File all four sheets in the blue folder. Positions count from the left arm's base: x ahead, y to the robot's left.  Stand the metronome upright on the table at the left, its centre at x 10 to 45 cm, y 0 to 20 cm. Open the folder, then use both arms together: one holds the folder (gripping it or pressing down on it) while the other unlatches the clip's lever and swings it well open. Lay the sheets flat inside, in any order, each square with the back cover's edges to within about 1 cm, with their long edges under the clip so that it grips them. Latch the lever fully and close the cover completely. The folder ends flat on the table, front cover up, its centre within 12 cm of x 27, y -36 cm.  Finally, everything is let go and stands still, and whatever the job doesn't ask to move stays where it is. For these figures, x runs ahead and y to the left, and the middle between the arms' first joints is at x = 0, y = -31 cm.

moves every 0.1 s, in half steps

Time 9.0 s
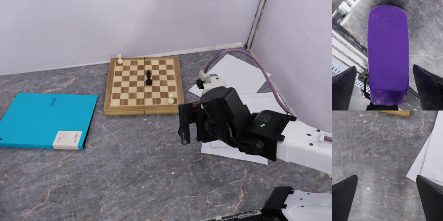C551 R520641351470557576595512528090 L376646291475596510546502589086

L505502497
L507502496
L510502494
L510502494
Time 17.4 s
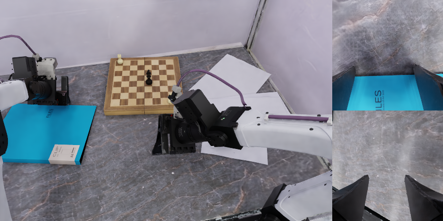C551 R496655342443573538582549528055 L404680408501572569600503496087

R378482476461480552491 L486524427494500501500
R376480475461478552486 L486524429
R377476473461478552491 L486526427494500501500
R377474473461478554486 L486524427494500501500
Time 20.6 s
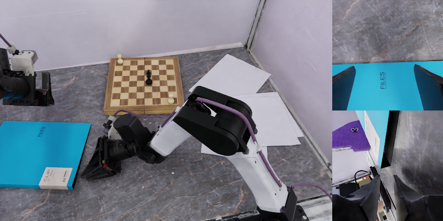C551 R444669331410543490543590504022 L402657389501573568600502496087

L496502499
L497508497
L497510497
L496508499
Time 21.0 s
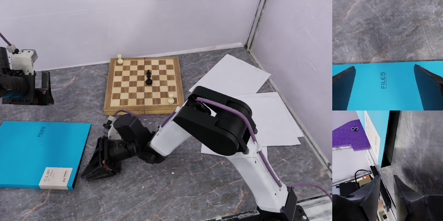C551 R444669331410543489543590504022 L402657389501573568600502496087

L496508499
L496508499
R494504501 L503498486492498498500
R487508501499498498500 L508488473486496497500
R479510501 L514450464486496497500
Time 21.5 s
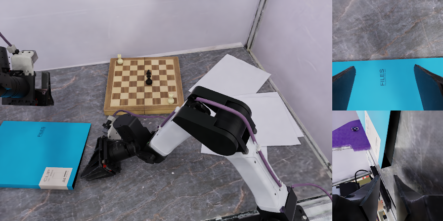C551 R443669332410542489542591504022 L402657388502576565600502496087

R473510502499494498500 L521414462488496497500
R474514498499494496500 L529378462494496499500
R476516496499494496500 L533356463500492500500
R487516495499496496500 L545360455506486501500
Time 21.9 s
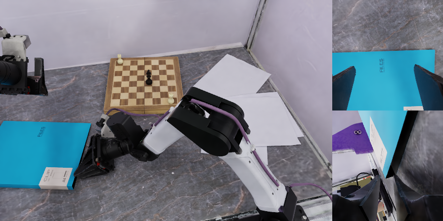C551 R438669333410541487541591505022 L404639385500576565600503497087

R495514495 L554376447509480504500
R497514495 L562404430513466505492
R493510496 L563416422521454509492
R487510495 L569442407521450509487
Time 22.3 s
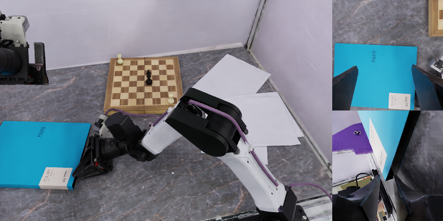C551 R437669332410541487541591505022 L415621375491570571600507506079

R485512494 L570458403519448508492
R485514492497500493500 L564470404521448509488
R485514494497502493500 L559478405519446508492
R482514496497502493500 L555486398516446510488
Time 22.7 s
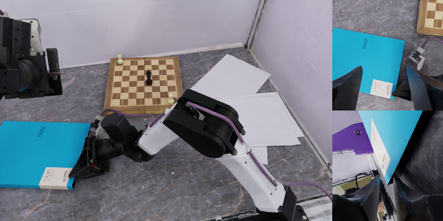C551 R435669331410541485540591506022 L430613361477561576597510522065

R480514497497504493500 L551486395516446510492
R477514501497504493500 L553486397518452512489
R477514501497504493500 L554486400518456512493
R483510502499504494500 L546490425514466511492
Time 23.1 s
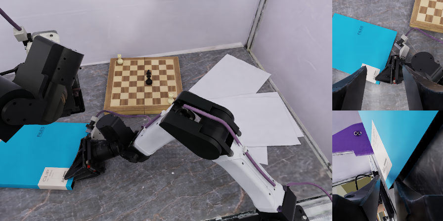C551 R432670330410541484540591506022 L445609346467555577594511533053

R489508504499504494500 L539486449513476507500
R493508504499506494500 L517492481509482506500
R495506505499506496500 L503502497504488507500
R495506505501506496479 L495506503503490507500
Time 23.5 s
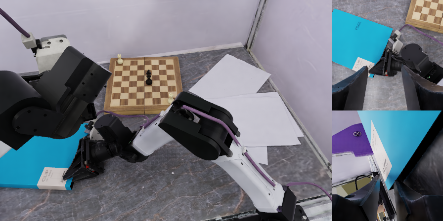C551 R431670330410541484541591506018 L450607341464552578593509536050

R495506505501506496479 L495504505503492507500
R495504505501504496487 L495504505503492507500
R501512504499504494495 L495504505503492507500
R503514505499504494495 L495504505503492507500
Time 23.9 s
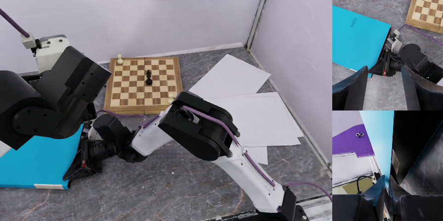C551 R430669330410540485540592506006 L450607341464552578593509537050

R505514505499502494495 L495506505503492507500
R505514505499502494495 L495506503503494507500
R505514503499502494495 L496504501501496504500
R505514503499502494495 L496502499
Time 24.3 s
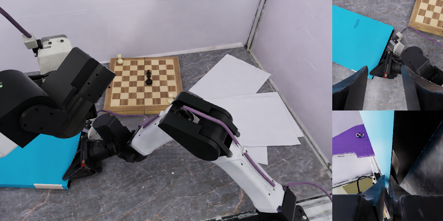C551 R430669330410540485540591506006 L449607342460550577591511540050

R505514503
R505514503
R505512503
R506512501 L500504498
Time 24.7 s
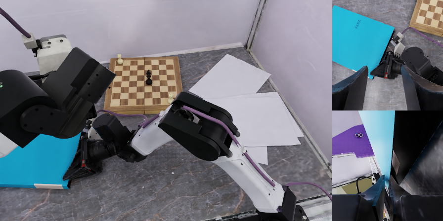C551 R430669330410541485541591506007 L448607342460550577591511540050

R506512501
R504510501
R504508501
R504506501
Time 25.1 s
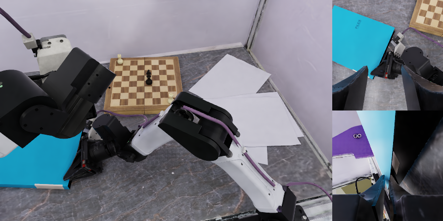C551 R430670330410542485542591506007 L448607342460550577591511540050

R504506501
R502504500
R502504499
R502504499
R502504499
R502504499
R502504499
R502504499
R502504499
R502504499
R503484507501520513494
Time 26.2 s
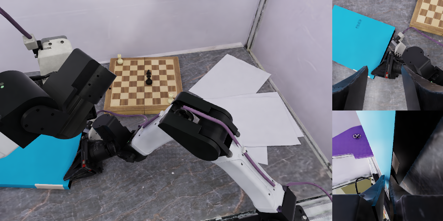C551 R430670331410542486542591505007 L448607342460550577591512540050

R503464515505538524494
R524456504518558529494
R539448493532570528495
R554450472548568522495
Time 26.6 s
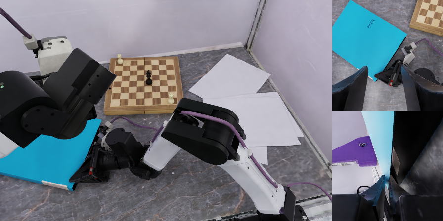C551 R437670328407536510536593501006 L448607342460550577591512540050

R557454458558560514495
R555458449568546506496
R552462444577534497496
R550470446579526486496
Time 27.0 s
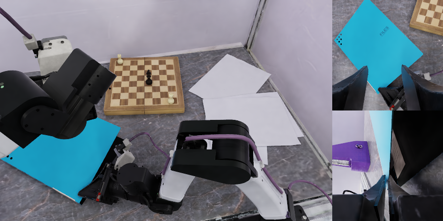C551 R446667317413528540538590519004 L448607342460550577591511540050

R552476446581522478497
R554484447575528468497
R558494446568536463497
R554502447559546460498
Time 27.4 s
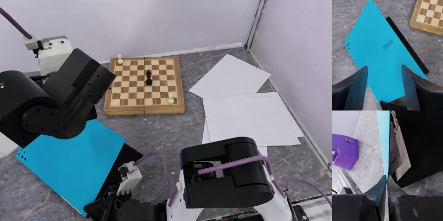C551 R452665305422521559552576540003 L448608342460550577591511540050

R551508450551554457498
R539508458543560459498
R531508462536560461498
R523500471530556470498
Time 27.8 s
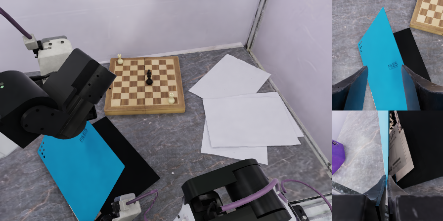C551 R453665294443519580572559537003 L448607342460550577591511540050

R521490482526554475498
R541486499529542453498
R561484504533530430498
R571486504532520415499
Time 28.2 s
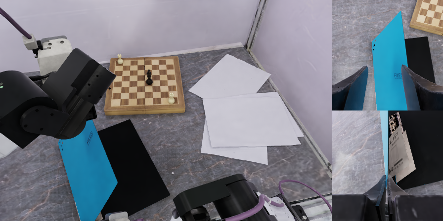C551 R453665293461515591583548528003 L448607342460550577591511540050

R579488504533512405499
R568492499526508414499
R554496496520504425499
R544498496511504443499
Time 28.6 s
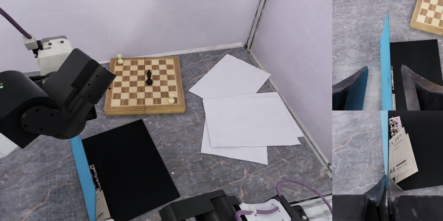C551 R456665293468513594594519529003 L448607342460550577591511540050

R533498498502504464499
R524498495494504482499
R510498492489504495499
R499498487487504503499
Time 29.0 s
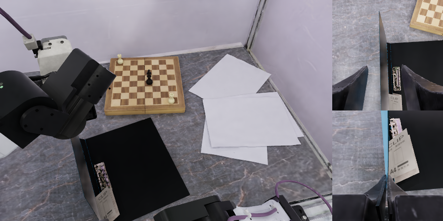C551 R460666294470512595596503529002 L448607342460550577591511540050

R495498485486504507499
R493498486486504507499
R493498486488502507499
R496500491493500504499
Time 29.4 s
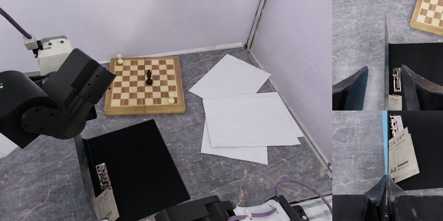C551 R460666293472516595596505527002 L448607342460550577591511540050

R497498493
R496498493
R497498493
R497498493
R497498493
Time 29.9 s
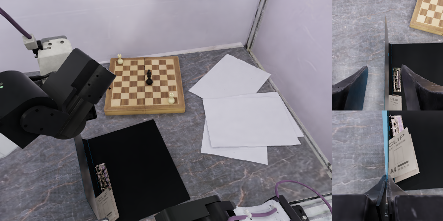C551 R459666293472516595596505528002 L448607342460550577591511540050

R497498495
hold
hold
R503498505
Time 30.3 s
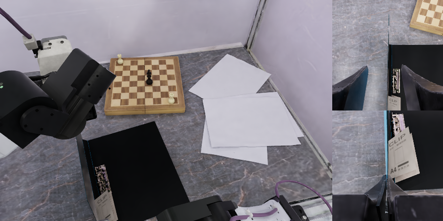C551 R459666292471518594596508528002 L448607342460550577591511540050

R503498505
R503498505
R503498505
R503498505
R503498505
R503498505
R501498502 L510512509505504497494
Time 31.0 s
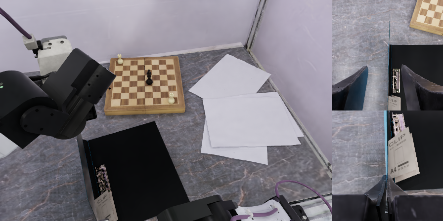C551 R459666292471518594596509528002 L448608342460550577591511540049

R501500504 L519524517508508492494
R501498502 L517548516508508492488
R501498502 L513560513509508490492
L508558508508506492492
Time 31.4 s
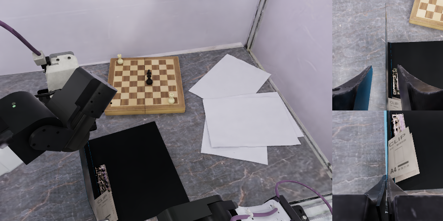C551 R459666292471518594596508528002 L449617342463550578592512537037

R501498502 L503552505505502495500
L503526507505500495500
L503510507503500495500
L503498507503500495465
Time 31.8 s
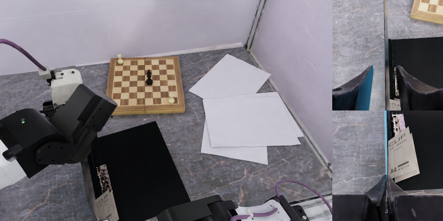C551 R460666292472518594596507528002 L449623341463550578593512536029

L503494507503500495465
L503496507503500497478
L499496506
L495496505
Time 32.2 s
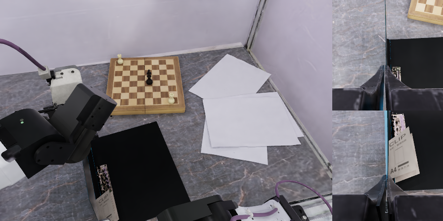C551 R460666292472518594596508527002 L450623341465551579593510535002

L497496505
L497496505
L497496503
R498500501502500500523 L497496503
R498500501502500500523 L497496503
R498500501502500500520 L497496503
hold
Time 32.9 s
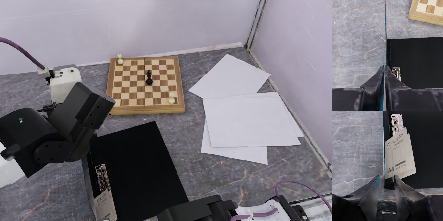C551 R460665292472518594596507527024 L449623342464551578593511535002

hold
R498504500
R498504500
R513498489505498489500
R527490480507496477500
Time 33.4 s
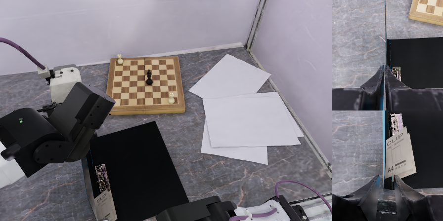C551 R460666292472517595596505527024 L449623342464551578593511535002

R533478454507490471500
R537472429503486468500
R547466439503488470500 L507498504502502499499
R557464460502492472500 L513496507501504496499
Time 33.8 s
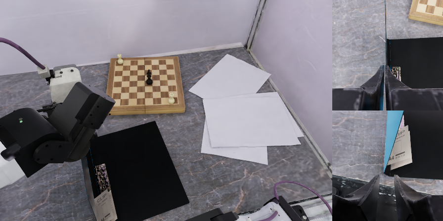C551 R463661283466516593593492535024 L449623342465551579593511535002

R567468495502496472500 L506494510503514486499
R570462516500500473500 L499494512505524479499
R535466533481502485500 L482494508508534467499
R495468538463502500500 L468492505512542460499
